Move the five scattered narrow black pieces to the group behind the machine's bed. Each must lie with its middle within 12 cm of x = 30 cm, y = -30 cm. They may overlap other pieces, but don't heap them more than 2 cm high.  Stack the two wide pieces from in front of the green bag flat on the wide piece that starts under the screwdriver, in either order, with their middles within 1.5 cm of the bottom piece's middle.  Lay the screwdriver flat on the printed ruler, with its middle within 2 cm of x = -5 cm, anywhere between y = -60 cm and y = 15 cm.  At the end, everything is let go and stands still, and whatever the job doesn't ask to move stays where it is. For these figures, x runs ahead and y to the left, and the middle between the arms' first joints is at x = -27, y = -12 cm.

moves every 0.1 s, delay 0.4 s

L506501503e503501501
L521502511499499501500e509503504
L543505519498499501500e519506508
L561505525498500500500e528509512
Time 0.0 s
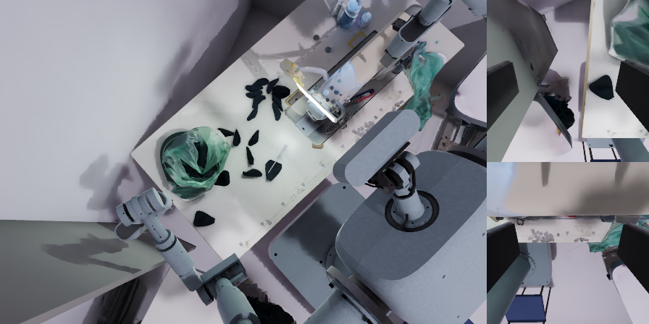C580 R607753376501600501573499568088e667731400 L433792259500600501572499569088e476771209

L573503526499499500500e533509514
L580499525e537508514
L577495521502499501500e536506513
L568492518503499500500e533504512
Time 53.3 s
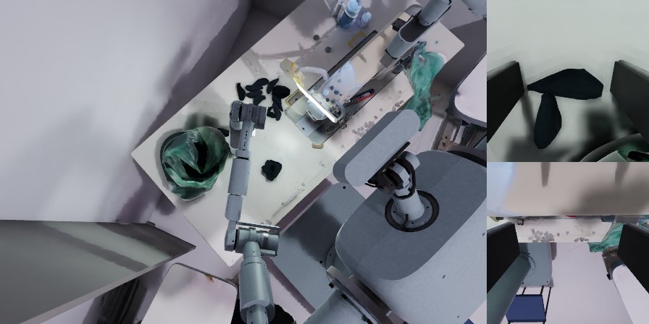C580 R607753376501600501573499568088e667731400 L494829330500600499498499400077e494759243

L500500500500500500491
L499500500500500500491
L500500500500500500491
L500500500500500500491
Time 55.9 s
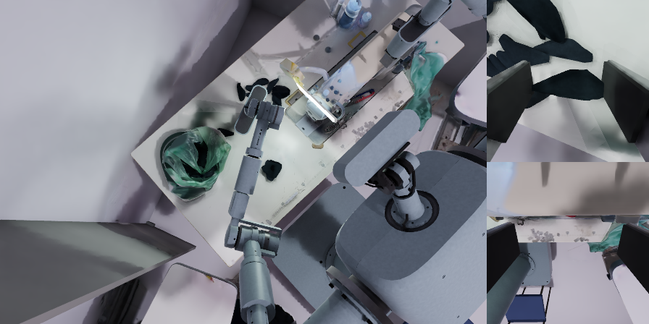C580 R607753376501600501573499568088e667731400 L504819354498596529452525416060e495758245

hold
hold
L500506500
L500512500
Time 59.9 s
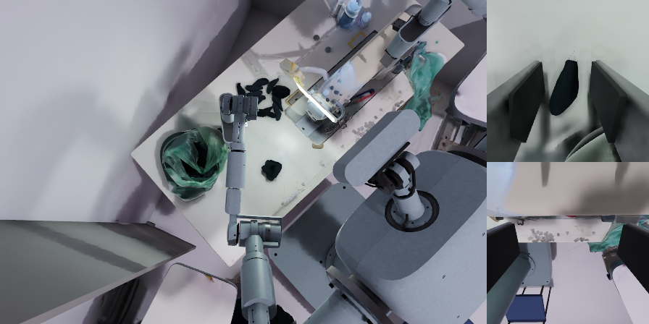C580 R607753376501600501573499568088e667731400 L487824335500600501513501401040e495756248

L502506500
L503511501
L502509500
L501506500
L500506500e491500497
L500505500500500500495e490500497
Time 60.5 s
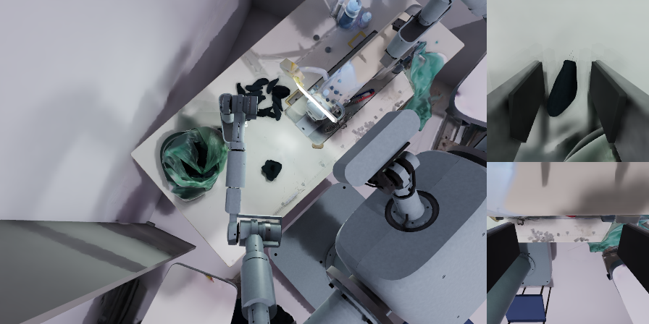C580 R607753376501600501573499568088e667731400 L487826335500600500513500401040e496755248

L498503499500500501495
L499501500500500500491
L500501500500500500491
L500501500500500500491
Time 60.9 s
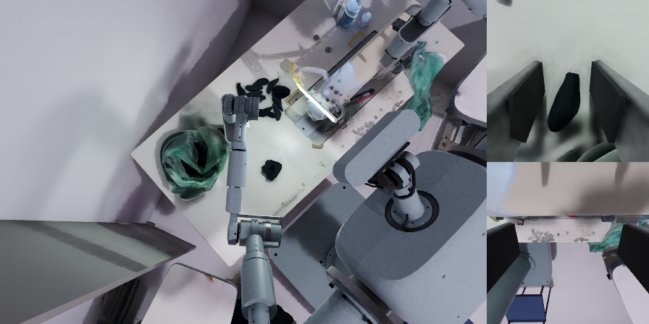C580 R607753376501600501573499568088e667731400 L489828336501600501512500401039e496755248

L500500500500500500491
L500500500500500500491
L500500500500500500491
L500500500500500500491
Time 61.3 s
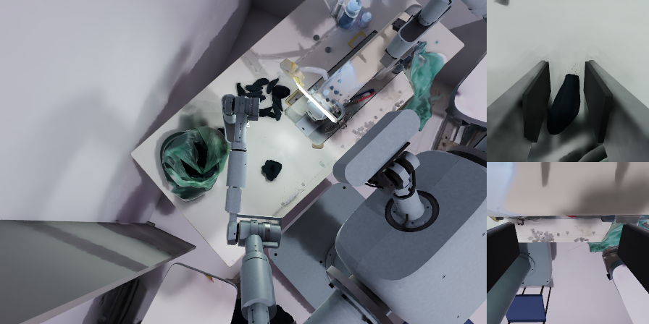C580 R607753376501600501573499568088e667731400 L489829335501600500513500401027e495755248

L500500500500500500491
L501500500500500500492
L500500500500500500492
L500500500500500500495
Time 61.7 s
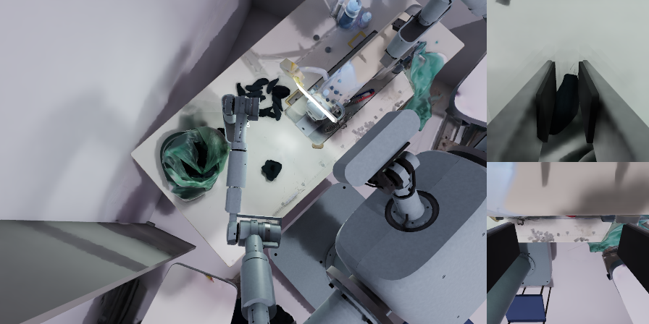C580 R607753376501600501573499568088e667731400 L489829336501600501513500401018e495755248

L500500500500500500506
L509495503
L517489506
L516477516507504502500
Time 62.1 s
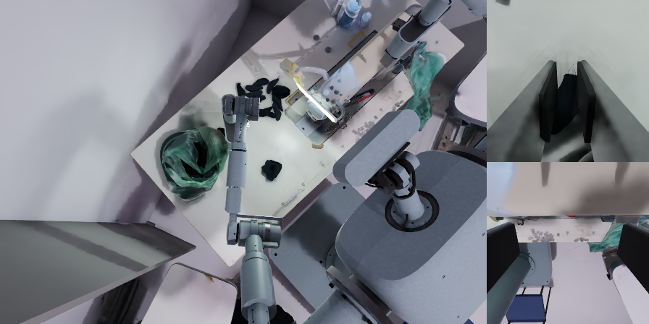C580 R607753376501600501573499568088e667731400 L489829336501600501513500401016e495755248

L512467526514508504500
L507480515509505502500e493505493
L502497503e493500498
L498500500
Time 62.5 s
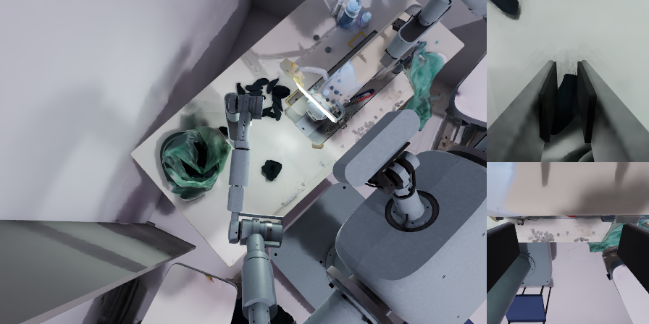C580 R607753376501600501573499568088e667731400 L492823339499600505511505401017e496755248

hold
hold
hold
Le500501499
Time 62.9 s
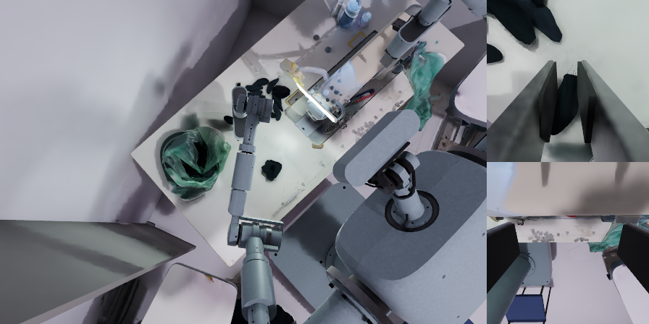C580 R607753376501600501573499568088e667731400 L495819343498599513506513401017e496757247

L500500501501498500500e500501499
L501500502501496500500e501501500
L501501501500494499500e501500500
L502500503501491499500e501500500
L502500504502489499500e501501499
L503501504502488498500e501501499
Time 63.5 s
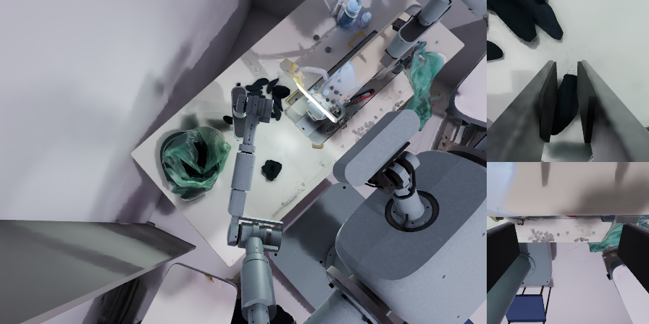C580 R607753376501600501573499568088e667731400 L494818343497599513508513401017e496757247

L503501504502487497500e501501499
L503500505502485497500e501501500
L503500506503484497500e501501500
L503500506503483497500e501501499
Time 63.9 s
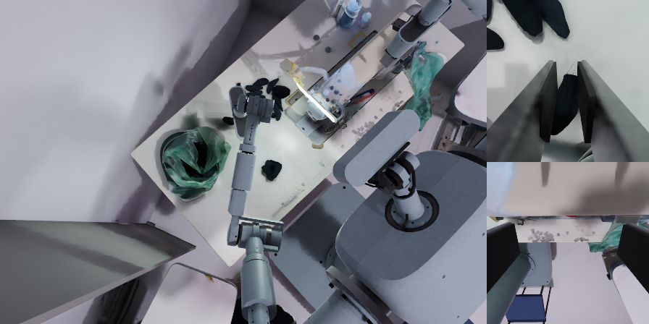C580 R607753376501600501573499568088e667731400 L494819344497599514522515404017e496757247

L504501506503481496500e502501500
L504500507503480496500e502500500
L505501507503479496500e502500501
L505500507503478495500e502500500
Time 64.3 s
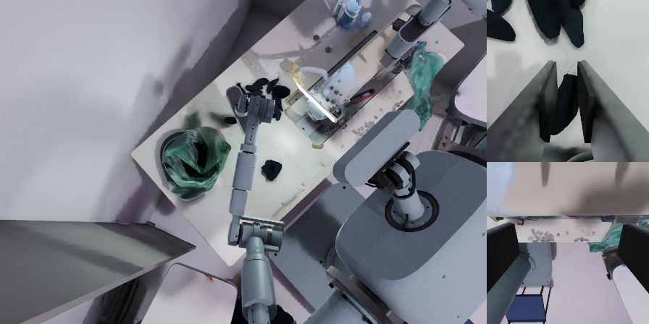C580 R607753376501600501573499568088e667731400 L496819347497599517544516412017e496757247

L505500507503478494500e503500500
L505500508503478494500e503500500
L505500508503477494500e502500500
L505500508503476494500e502501500
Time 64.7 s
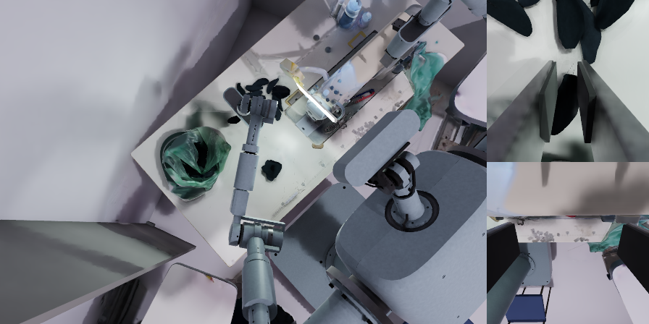C580 R607753376501600501573499568088e667731400 L497819350497598521571516431017e497757247

L505500507503477493500e502501499
L505500508504477493500e502502499
L505500508504476493500e502501499
L506500507503476492500e503501500
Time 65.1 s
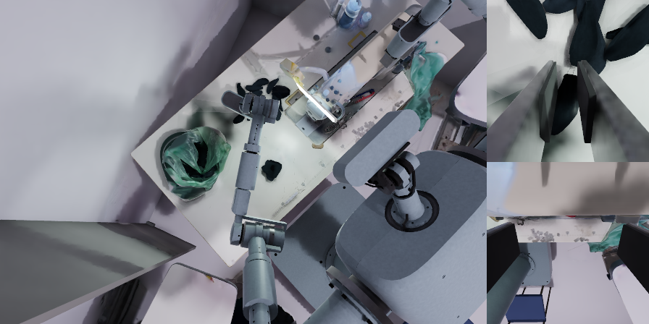C580 R607753376501600501573499568088e667731400 L499819353498597524591512461017e498757247

L506499507503477492500e503500501
L506499508503477492500e502500501
L505500508503478492500e502500501
L505499507503478492500e502500500
